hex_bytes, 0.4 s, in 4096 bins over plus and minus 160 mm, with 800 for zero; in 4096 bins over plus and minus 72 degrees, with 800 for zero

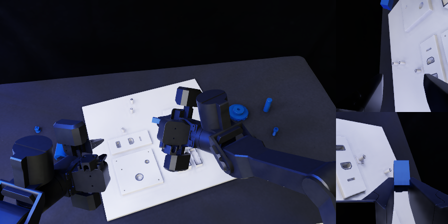R -19 579 464, -68 41 61, 17 -72 67, 9. L -150 556 372, 43 41 81, 9 87 -49, 33. Camera 734, -1 76 65, 100 1 0

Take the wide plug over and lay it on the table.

A9A6D871C80591262EF278277F980B7FA80780A9A8
